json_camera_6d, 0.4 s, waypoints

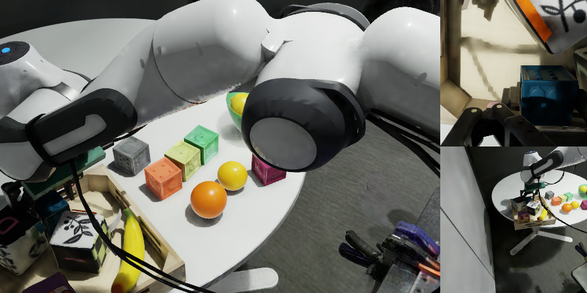R -313 112 1022, -1 72 69, -73 46 -50, 73. Camera 824, 0 -74 -68
{"arm": {"position": [-0.313, 0.112, 1.022], "rotation": [0.679, 0.513, -0.525, -0.734, 0.463, -0.497], "gripper": 0.073}}

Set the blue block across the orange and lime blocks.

{"arm": {"position": [-0.314, 0.111, 1.021], "rotation": [0.679, 0.529, -0.509, -0.734, 0.459, -0.501], "gripper": 0.034}}
